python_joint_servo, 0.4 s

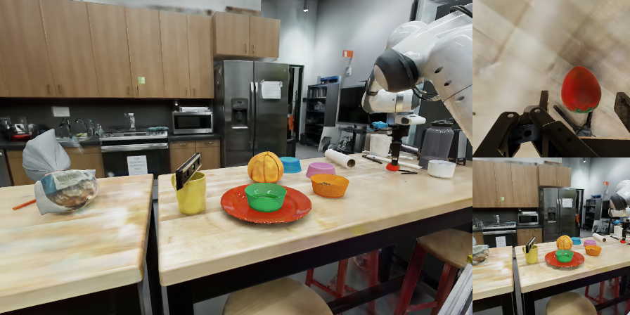R joints 0 34 -63 -101 31 115 91, 376 -515 41, -4 -2 -100, 28 -96 1, 70. Camera 45 582 299, 78 -58 -24, -60 -80 -1
arm.servo_j([0.001, 0.594, -1.107, -1.759, 0.536, 2.005, 1.588])
arm.gripper.move(0.070)

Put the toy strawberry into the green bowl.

arm.servo_j([-0.047, 0.609, -1.058, -1.759, 0.587, 2.031, 1.546])
